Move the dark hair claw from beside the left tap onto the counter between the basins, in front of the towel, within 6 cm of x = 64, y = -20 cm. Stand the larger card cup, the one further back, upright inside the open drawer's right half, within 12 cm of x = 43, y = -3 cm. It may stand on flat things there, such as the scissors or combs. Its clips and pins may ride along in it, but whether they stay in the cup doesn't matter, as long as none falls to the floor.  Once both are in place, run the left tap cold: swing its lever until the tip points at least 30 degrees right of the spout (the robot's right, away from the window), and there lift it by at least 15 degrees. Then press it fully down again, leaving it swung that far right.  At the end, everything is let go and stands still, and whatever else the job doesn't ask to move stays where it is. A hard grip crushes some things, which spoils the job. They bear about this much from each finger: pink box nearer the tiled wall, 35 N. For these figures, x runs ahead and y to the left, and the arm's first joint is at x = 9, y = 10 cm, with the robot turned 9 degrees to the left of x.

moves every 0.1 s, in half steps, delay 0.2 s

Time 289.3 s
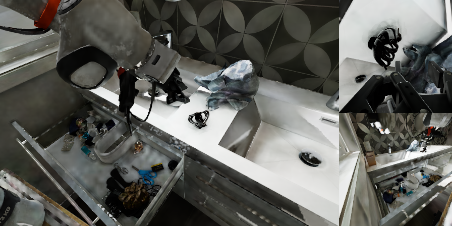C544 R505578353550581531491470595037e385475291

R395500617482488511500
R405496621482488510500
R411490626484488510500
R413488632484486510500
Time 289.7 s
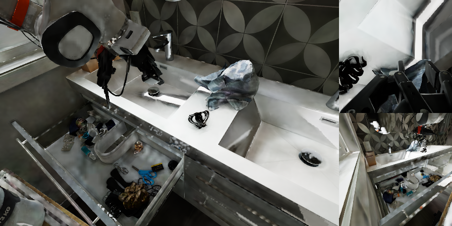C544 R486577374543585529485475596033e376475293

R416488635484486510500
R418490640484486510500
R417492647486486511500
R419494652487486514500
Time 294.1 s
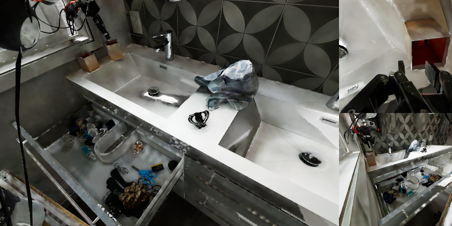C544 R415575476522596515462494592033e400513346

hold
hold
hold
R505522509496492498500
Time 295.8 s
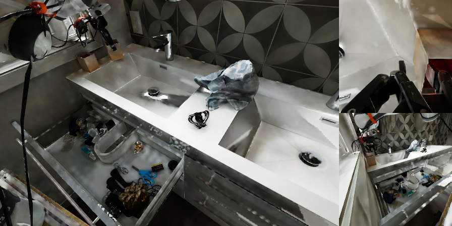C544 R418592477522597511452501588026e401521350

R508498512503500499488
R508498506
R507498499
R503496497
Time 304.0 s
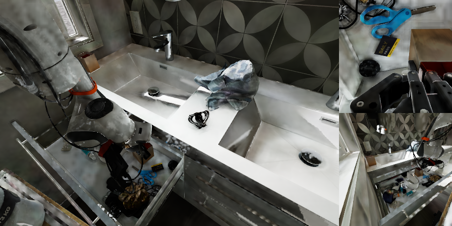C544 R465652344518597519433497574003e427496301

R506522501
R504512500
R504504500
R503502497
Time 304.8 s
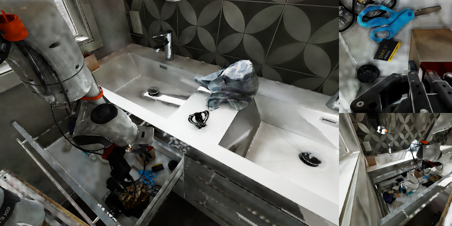C544 R466657344518597519433498574003e432500303

hold
hold
hold
hold
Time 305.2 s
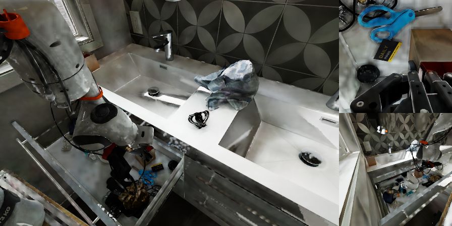C544 R466658344518597518433499574003e431500304

hold
R500498500500502500523
R500498500500502500523
R500498500500502500521
R500498500500502500512
hold
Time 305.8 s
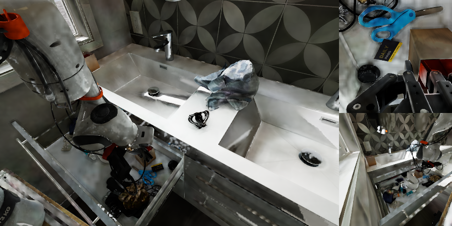C544 R467658344518597518433499574022e431500304

hold
hold
hold
hold
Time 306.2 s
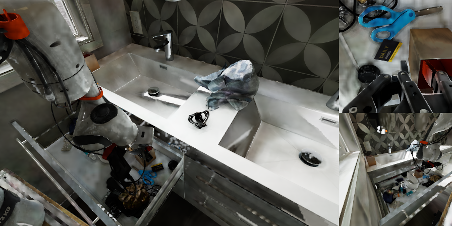C544 R467657344518597518433498574025e431500304

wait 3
R495472496
R490442493
R480396486500498504500
R467360480499498511500
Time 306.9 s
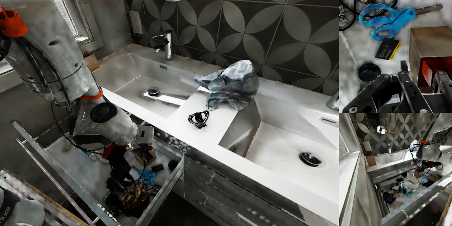C544 R468655344520596518434499575025e427497303

R462324478500498515500
R457304474499498517500
R460294477495498515500
R461296480492498512500
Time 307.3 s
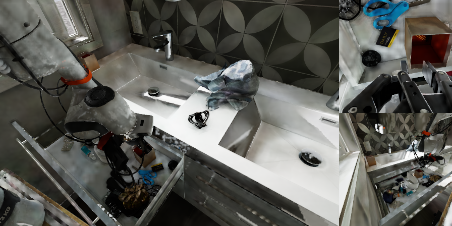C544 R467636345514597520434494575025e408484298

R466304493492498507500
R471314502492498503500
R481342542495498497540
R492366580500498491540
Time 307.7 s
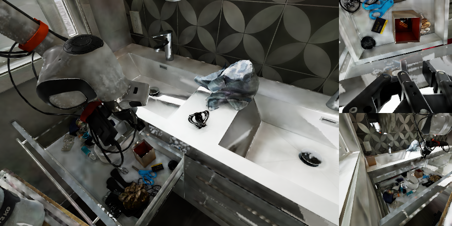C544 R464609346509598520434491574025e381475291

R502400615502498486540
R508426640505498485539
R512442651505498485530
R521448660508498482521
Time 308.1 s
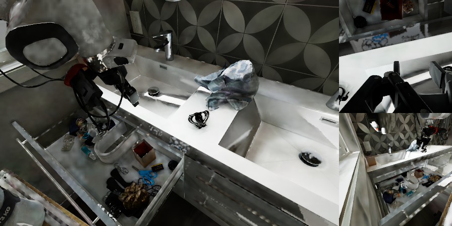C544 R462585362516596524433493574054e365475287

R529452667509498480512
R533454672511498481500
R536454675511498481500
R540452675513498482500
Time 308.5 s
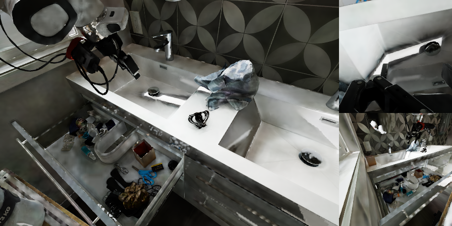C544 R462573386527592529432497573075e368475290

R544452677513498482500
R545452679514498484500
R548458683515498487500
R550464688516500490500
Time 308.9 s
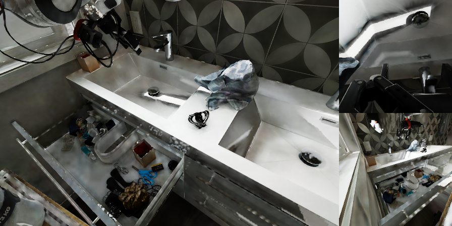C544 R463564411538586534431502573075e379476296

R556482689511500496500
R559500692
R561516673
R565526655
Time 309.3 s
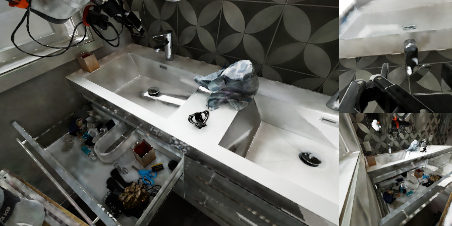C544 R465556434543580541431501572075e394479303

R561532603
R554528560
R547522526
R543514507
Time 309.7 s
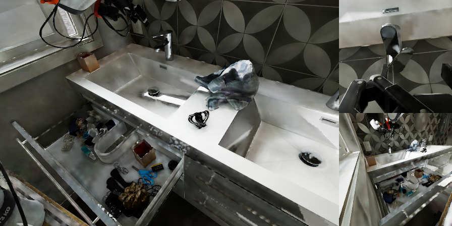C544 R468557454541581542430498571075e408489315

R538512500495504496500
R535514496495502496500
R528514497
R518514499
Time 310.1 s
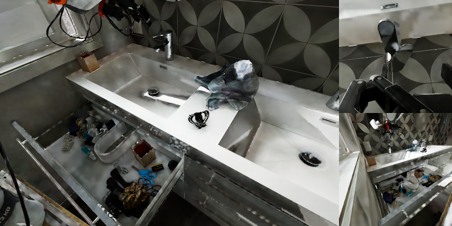C544 R470558457541581541431499572075e411492318

R509508500
hold
hold
R497496497
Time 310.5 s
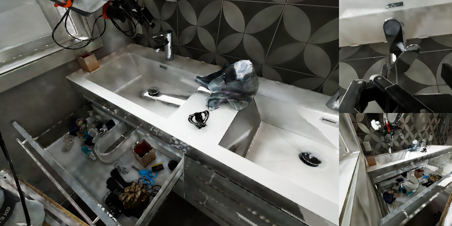C544 R474560457542581540431500572075e412493319

R497496497
R497498497
R495498496
R497498497
R497498497
R497498497
R497498497
R497498497
R497498497
R497500497
R498502495
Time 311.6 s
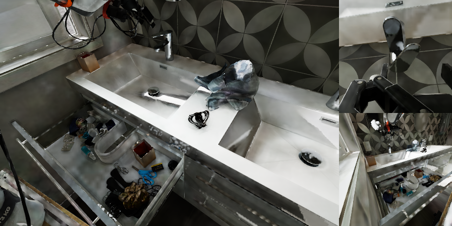C544 R474559457542581541431500572075e412493319

R498504495
R498504495
R500502496
hold
hold
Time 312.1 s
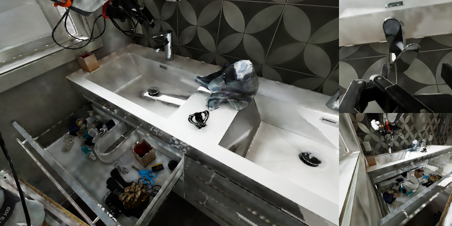C544 R473559457542581540431500572075e412493319

hold
hold
hold
hold
hold
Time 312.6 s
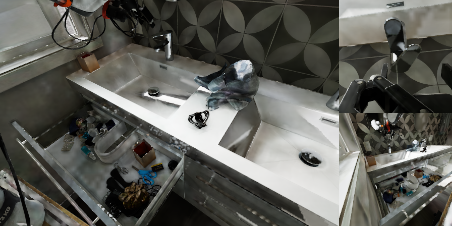C544 R474560456543581540431500572075e412494319

R506520516500504500500
R515540529500510500500
R530566545502512501500
R542586561503510499500
R549586566503508499500
R550580567503504497500
R542552552505496498500
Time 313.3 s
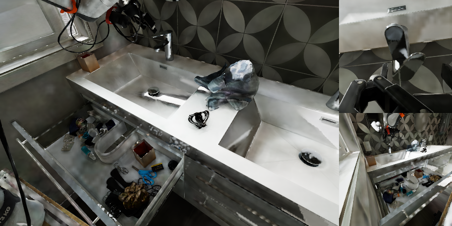C544 R476569458543582537434501575075e415497323

R533528537506486496500
R527510523507476494494
R526502510508468493494
R526504501507462494491
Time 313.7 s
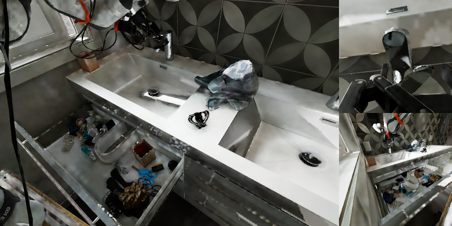C544 R481575462542582539431501573074e419503326

R521510492508456497500
R520512490507454499492
R526512488509452500500
R527512488509450500492
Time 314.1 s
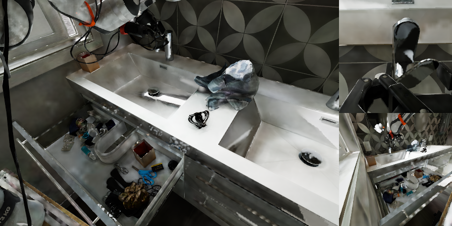C544 R484574460537580547420502560064e422503322

R530512492510450498500
R532512497512450499492
R532510502513450501500
R535510505513452501493
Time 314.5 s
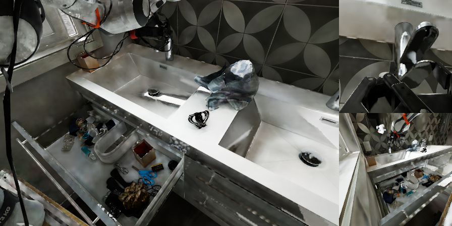C544 R488574457526579556408502540056e429505315

R538508509514452502500
R543508511512456503493
R544508514511460505500
R545508516511466505494
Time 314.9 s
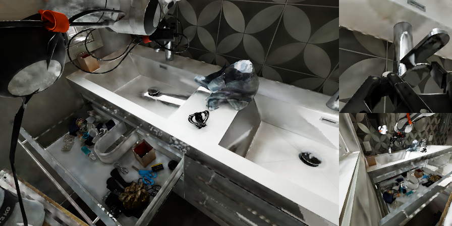C544 R490574455512577563401502516048e438511309

R544508520511470505500
R537508519509480504460
R534508518509490504460
R528510515506496505461
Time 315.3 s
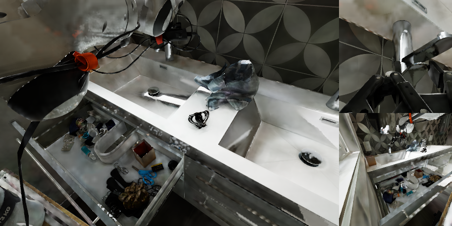C544 R494574455499575566400502496039e444519307

R522510515505500504465
R519510515505500504466
R519510515505502504466
R519510515505502504490
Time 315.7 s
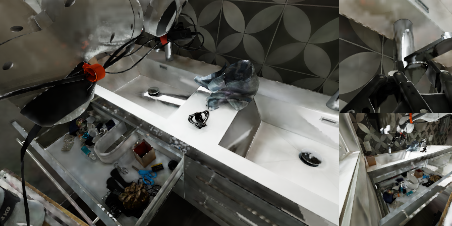C544 R495574455497575567400502493035e445521307

R517510516505502504490
R517510516505502504490
R515510516505504504490
R515510516505504504490
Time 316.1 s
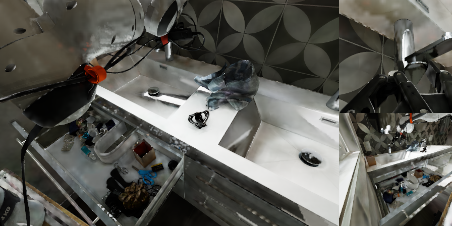C544 R495574455496574567400501493034e445522307

R515510516505504504490
R515502520501504503490
R514492526497504503490
R515480535490504502490
R513468543486504502490
R513458552484506501490
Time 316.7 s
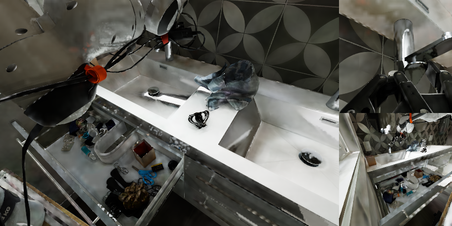C544 R495574455496576565400501492034e445522308

R511450562485506500490
R509454561487508499490
R507458561488508497490
R508470550495508497490
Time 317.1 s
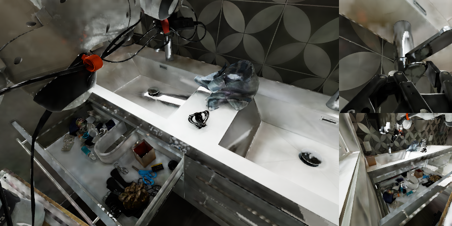C544 R496570458495584555400499491034e440523318

R509480542500506500490
R508482539508506502490
R508482539511506501490
R508482539513506500490
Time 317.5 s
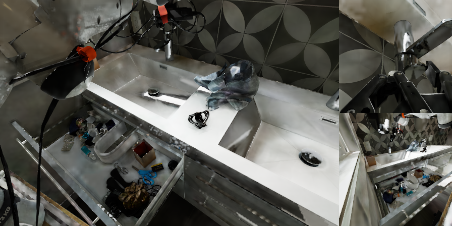C544 R496568459496588548400500492034e436525327

R508482539513506500490
R508482539513506500490
R508482539513506500490
R508494526520506500490
R509508513526506501490
R511526501532506502490
R510544487537506502490
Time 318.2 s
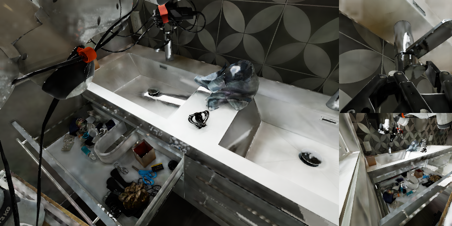C544 R496568459495587549400499491034e437525324

R511558476535508501490
R511574466533508500490
R511582461529506500490
R511590457526506501490
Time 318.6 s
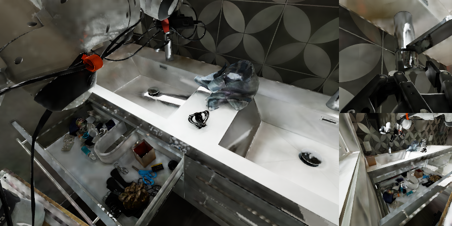C544 R496569458494576565400499492034e443523313

R512592459520504500490
R511590461515502500490
R510580469513502501490
R510572474510502502490
